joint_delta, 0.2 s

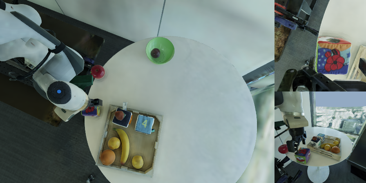R joints -13 -15 -10 -159 -2 143 44, 347 -135 104, -2 3 -100, 90 43 0, 88. Camera 610 -154 977, -8 19 -98, 92 40 0

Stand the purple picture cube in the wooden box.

R489506503493482529520499
